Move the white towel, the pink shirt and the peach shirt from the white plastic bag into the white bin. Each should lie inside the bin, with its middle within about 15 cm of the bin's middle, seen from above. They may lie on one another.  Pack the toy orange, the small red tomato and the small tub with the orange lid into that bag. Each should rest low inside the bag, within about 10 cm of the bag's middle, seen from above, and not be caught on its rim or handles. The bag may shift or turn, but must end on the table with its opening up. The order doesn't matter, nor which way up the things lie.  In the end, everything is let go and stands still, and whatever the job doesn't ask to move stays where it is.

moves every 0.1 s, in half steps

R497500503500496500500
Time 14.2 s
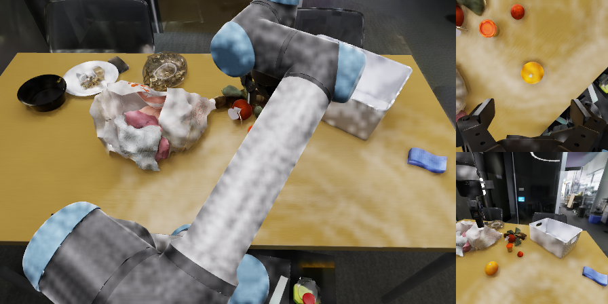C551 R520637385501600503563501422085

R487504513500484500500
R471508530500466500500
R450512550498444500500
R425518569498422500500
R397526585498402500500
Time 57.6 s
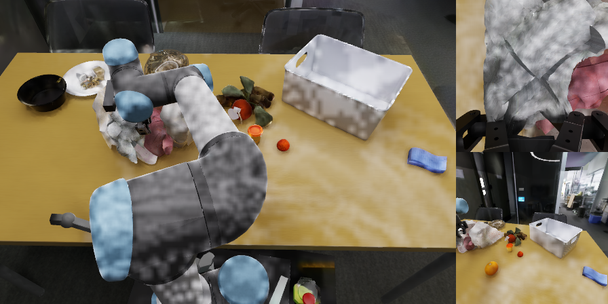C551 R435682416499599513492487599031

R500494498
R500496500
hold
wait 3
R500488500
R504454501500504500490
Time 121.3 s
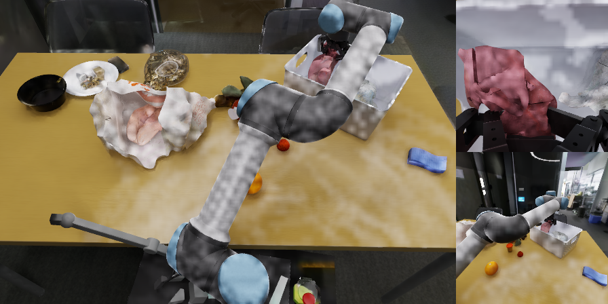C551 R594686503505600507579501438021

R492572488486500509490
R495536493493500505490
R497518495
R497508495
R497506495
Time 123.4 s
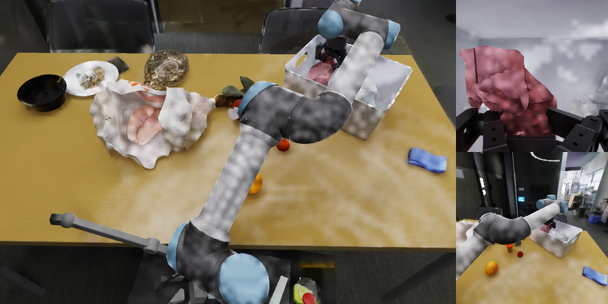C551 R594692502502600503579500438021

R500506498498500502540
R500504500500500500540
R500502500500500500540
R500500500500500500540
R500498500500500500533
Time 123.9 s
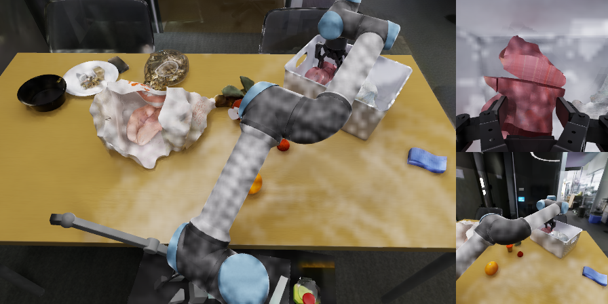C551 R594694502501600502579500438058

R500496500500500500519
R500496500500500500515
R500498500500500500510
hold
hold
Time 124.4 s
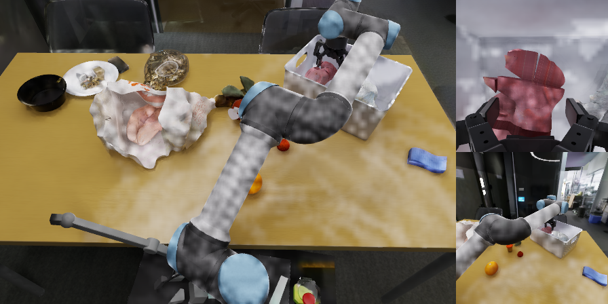C551 R594693502502600503579500438075

hold
hold
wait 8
R502456502507500495500
R501372504522500486500
R502326502527500481500
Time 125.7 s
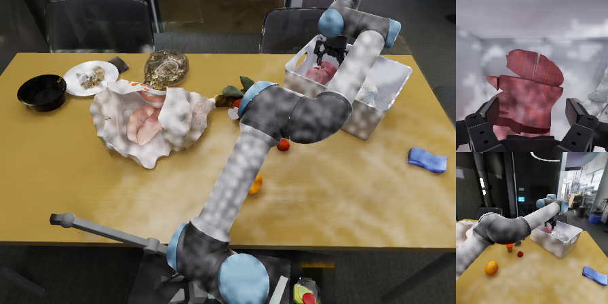C551 R594689502503600505579501438075

R502342502524500483500
R500382500519500488500
R500428500512500492500
R498460500507500495500
R500476502
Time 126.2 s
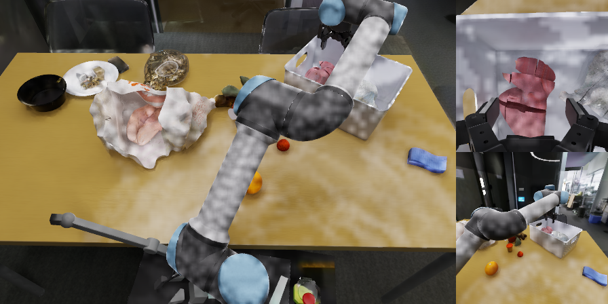C551 R594673502509599513579501438075

R500484502
R500488502
R500492502
R498496500
hold
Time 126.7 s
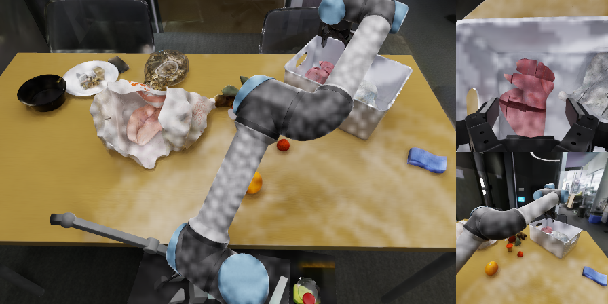C551 R594671502510598515579502438075

hold
hold
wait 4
R496500501
R481496504
R457492509500506500500
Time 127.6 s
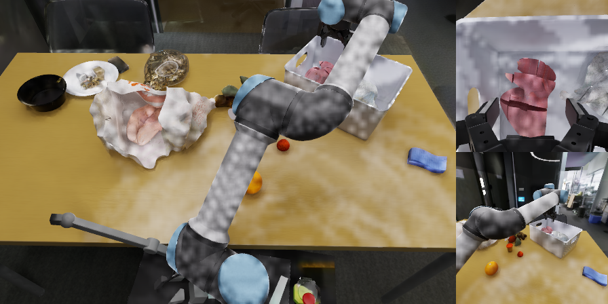C551 R593671502509598515579502438075

R425486514502510500500
R392478517502514502500
R361472518504520501500
R328466517504524501500
R300460512506528501500
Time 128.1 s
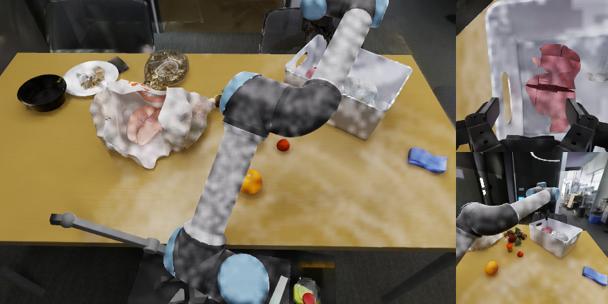C551 R576668505510598515573503432075

R274456504508530502500
R251454495509534504500
R234454481509536504500
R291464480507528504500
R282466467507530504500
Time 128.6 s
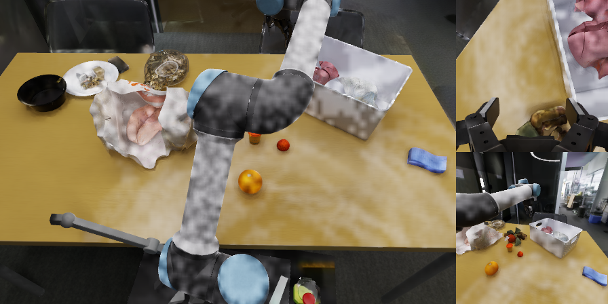C551 R543662505511598517562507422075

R271466453509532504500
R244466434511536505500
R296472442509530504500
R285472427511532505500
R279474409511534507500
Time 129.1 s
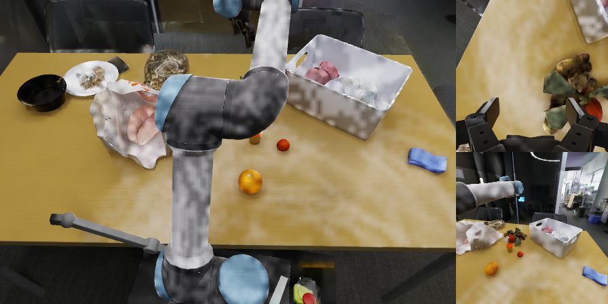C551 R507657496512597520547512412075

R259476386512538509500
R308482404511530507500
R306484389512532509500
R307486373512534509500
R298488352514538511500
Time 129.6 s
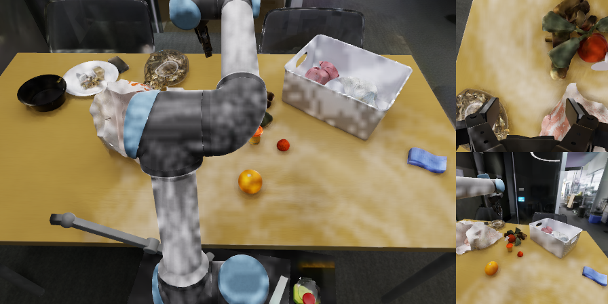C551 R478655482511597523532518407075

R295492335514540511500
R345494369512530509500
R355498363512530511500
R366502357512528511500
R368504347511530513500
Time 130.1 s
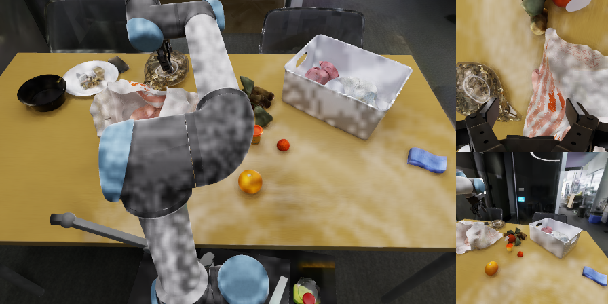C551 R449654458510595528512527404075

R374506340511530513500
R386508343511530513500
R402510353511528513500
R419510369510524512500
R435510389508520510500
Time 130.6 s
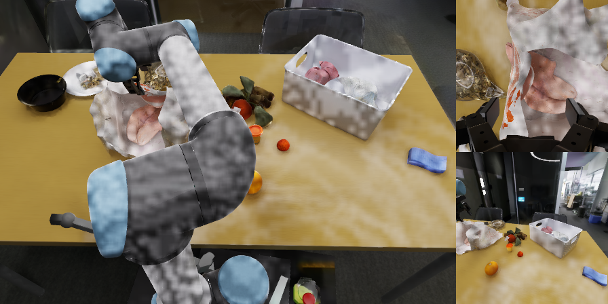C551 R433655435509594532496532405075

R452510411506516510500
R467506437505512507500
R480504461503508505500
R489502477
R494502488
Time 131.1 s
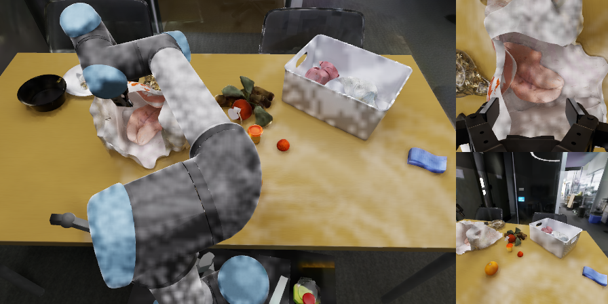C551 R427656426507594533489534407075

R497500495
hold
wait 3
R499516506
R490560518
R482622533
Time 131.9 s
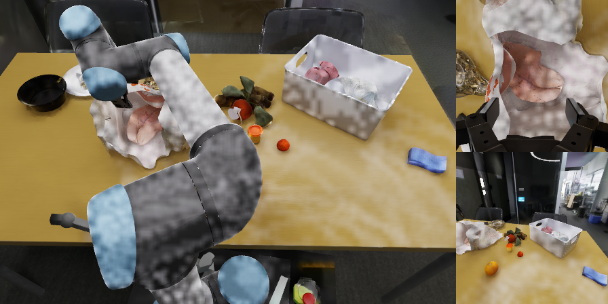C551 R427658426507594534489535407075

R474690541
R472746541
R479706530
R483722519
R489720504
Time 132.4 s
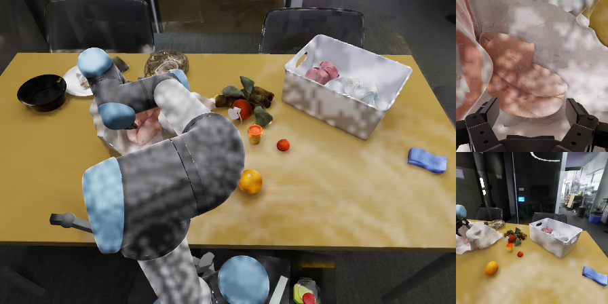C551 R423688432507594534489535407075

R495714493
R499680487
R501626488
R502578490
R501544494
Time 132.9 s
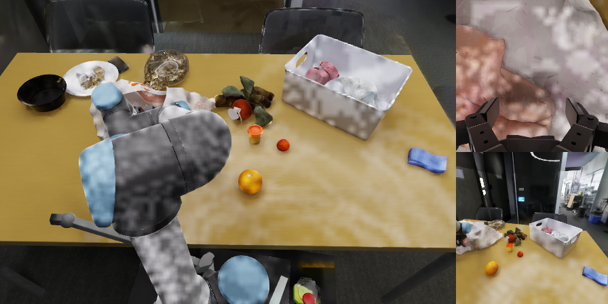C551 R423710431507594534489535407075

R501524496
R500516498
R500514498
R500512498
R501512496
R501512496
R501510496
R501510496
R501510496
R501510496
R501510496
R501510496
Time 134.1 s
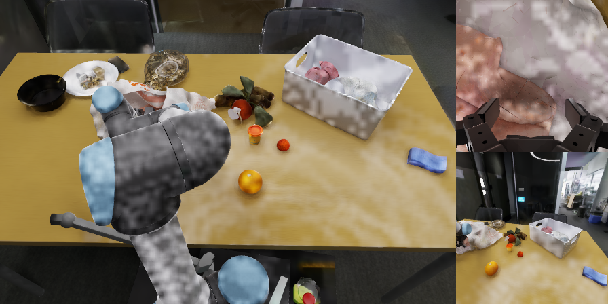C551 R423712431507594535489535407075

R501510496496500499460
R501510496496500499460
R501510496496500499460
R501510496
R501512496496500499460
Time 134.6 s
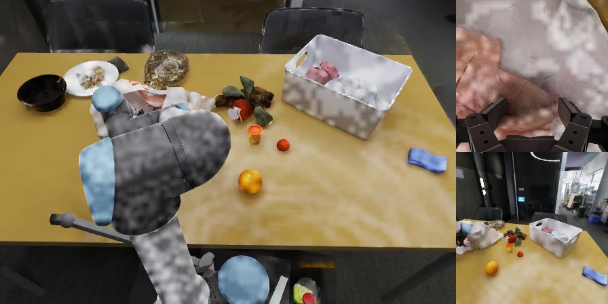C551 R423711431507593535489536407059

R503506495496500499460
R504504491497500497460
R505502489497500497460
R505504489495500497460
R502504490496500499460
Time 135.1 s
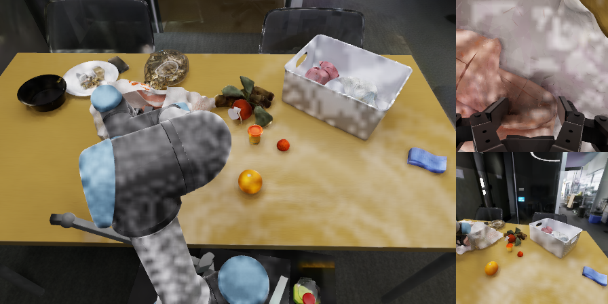C551 R423710430507593535489536407056

R502504492
R501504494
R501504496
R501506496
R501506496
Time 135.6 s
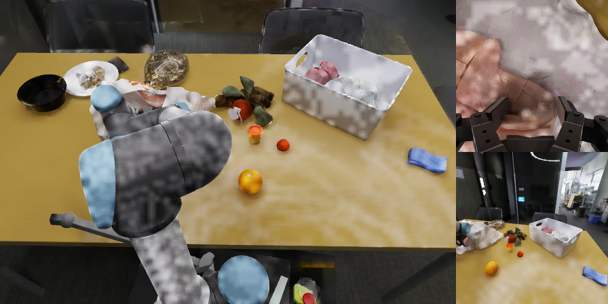C551 R423710430507594535489535407056

R501504496
R501504496
R502504498
R502504498
R502504498
R502504498
R500504498
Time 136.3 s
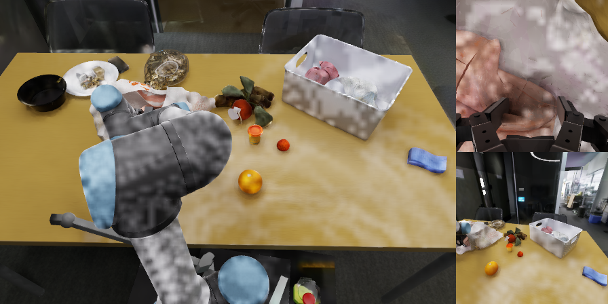C551 R423710430507594534489535407056

R500504498
R500504498
R502504498
R502506498498500500460
R502506498498500500460
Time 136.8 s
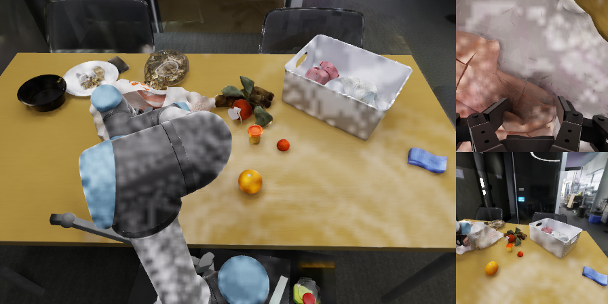C551 R423710430507594534489535407054

R500506498498500500460
R498496498
R492472498498498498490
R484432496498496498490
R476382490500494500490
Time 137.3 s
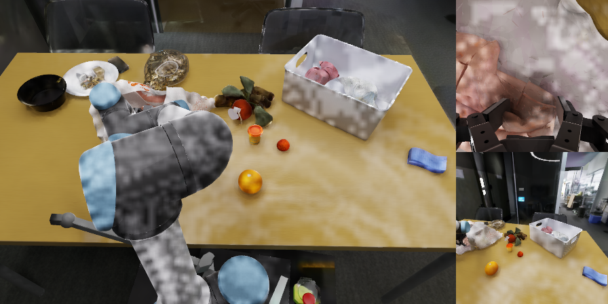C551 R423709429507594533489534407054

R469330483500492500490
R466284468502490500490
R469246448502488500490
R476292454502490500490
R484276435502490500490
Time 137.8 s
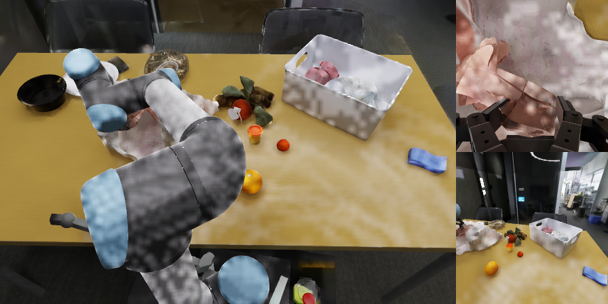C551 R418679424506594533494534406053

R495262415502490500490
R498310428502492500490
R508292408502490500490
R518288391502490500490
R528282377502490500460
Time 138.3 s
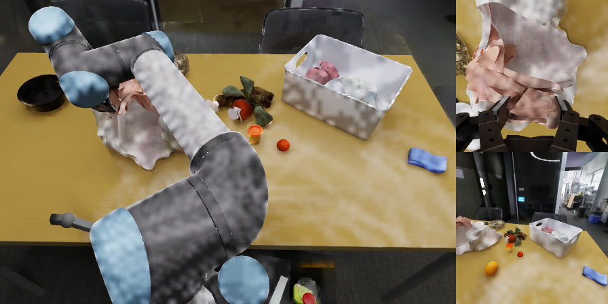C551 R418648411504594534498534406049

R525328399502492500460
R529342400502492500460
R528368410500494500490
R525394426
R518424447
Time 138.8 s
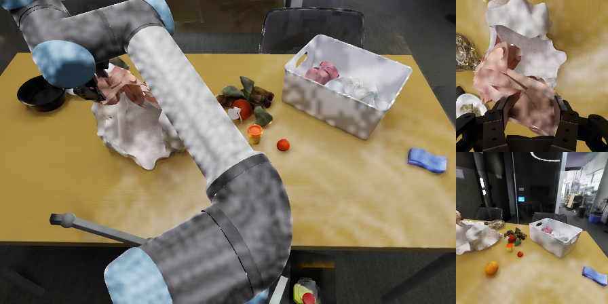C551 R422627398503594534501534406048

R511452468
R506472483
R502484492
R500488498
R500490500
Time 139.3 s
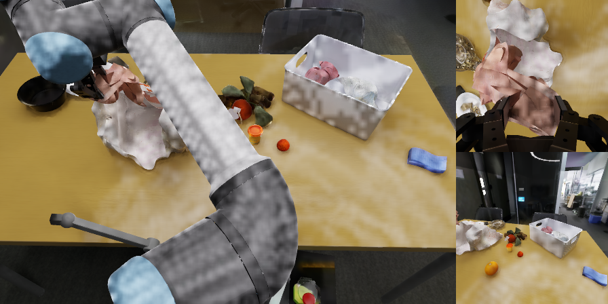C551 R423622394503594533502533406048

R500492500
R500494502
hold
hold
hold
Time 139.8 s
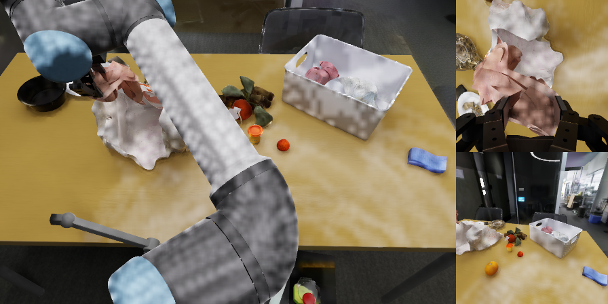C551 R423621394503594534502534406048

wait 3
R501502504
R505502515500496498490
R511498531500494498490
R519496553499492496490
R530490578497490493490
R540486603498486491490
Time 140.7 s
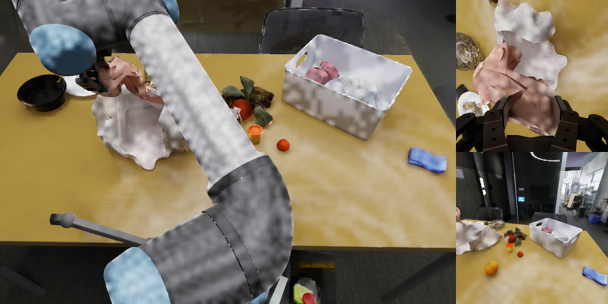C551 R425620399503594534506533406048

R556486625496484489490
R572484645495480487490
R589486661493478486490
R610486676493474484490
R630488687491472484490
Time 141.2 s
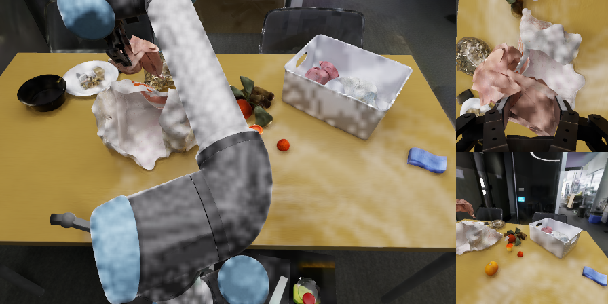C551 R436617421506595532518530406048

R653490696491470484490
R676494700491470484490
R644498653492476488490
R663500651492476488490
R683504652491474486490
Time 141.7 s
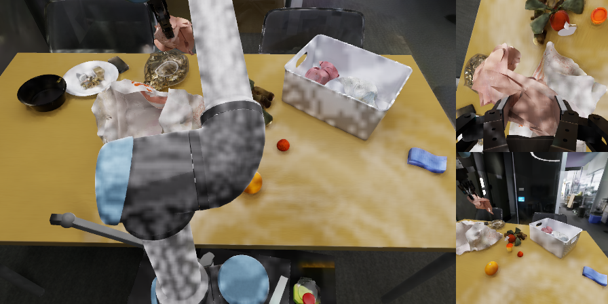C551 R459616448509595530533525409048

R718508660491470486490
R681508627492476488490
R703512626492474488490
R727516621490474488490
R684514593492478490490
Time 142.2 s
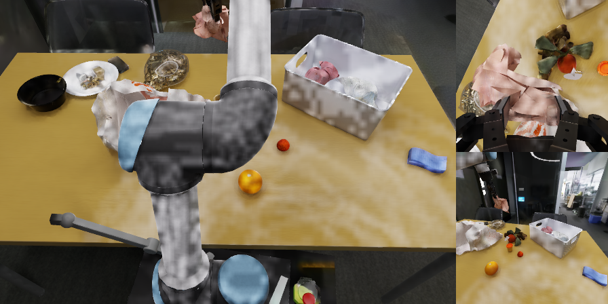C551 R489617468512595527547519414048

R715518591492476490490
R741522587490474490490
R696518567494478492490
R724524561492476492490
R744528553492474490490
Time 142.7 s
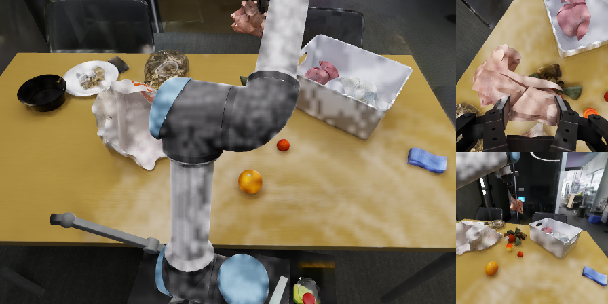C551 R521619480514596525559513420048

R698524539494480492490
R722528532494478492490
R737532521492478492490
R760536511492476492490
R708530504494480492490
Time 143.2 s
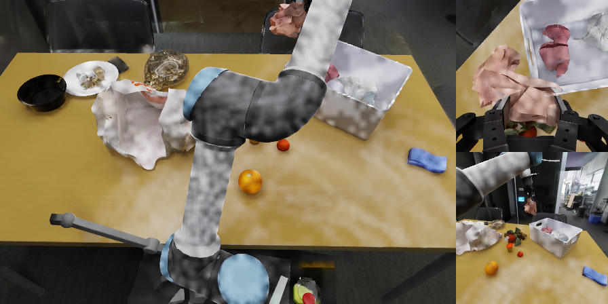C551 R552622485515596524567508426048

R710532494494480492490
R708534485494480492490
R712536476494480492490
R709536471493480494490
R692534465493482494490
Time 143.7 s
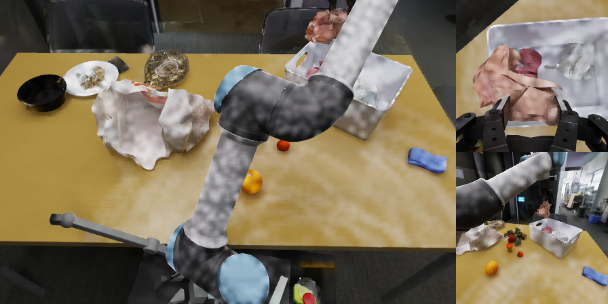C551 R587627483517596522576502435048

R666530466495484497490
R634526469497488497490
R596520476497490497490
R561516485498494500490
R535512491
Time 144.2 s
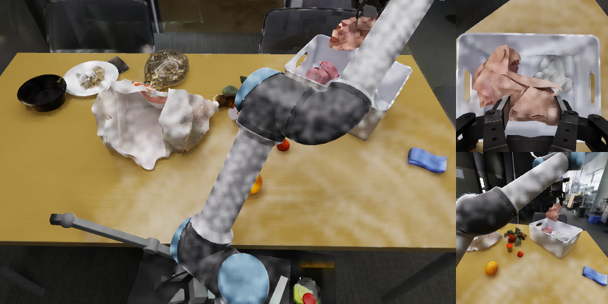C551 R606630479517596522580499440048

R519508496
R509506498
R506506499
R502506498
R502504500
